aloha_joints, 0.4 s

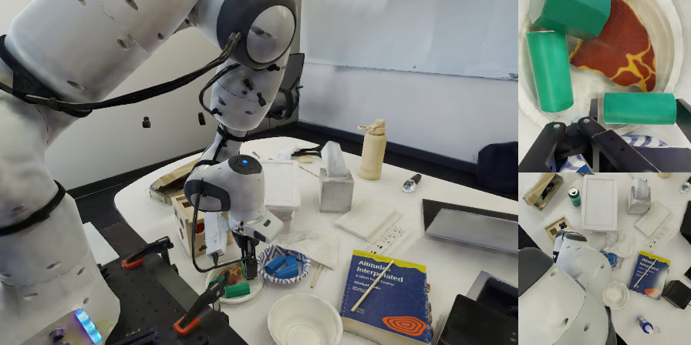R joints -28 53 31 -141 48 201 -22, 401 20 25, 10 15 -98, 56 81 18, 72. Camera -21 -459 622, 63 64 -44, 70 -71 -2
[-0.495, 0.928, 0.535, -2.454, 0.831, 3.516, -0.388, 0.82]

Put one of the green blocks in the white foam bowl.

[-0.493, 0.927, 0.539, -2.454, 0.832, 3.517, -0.389, 0.81]
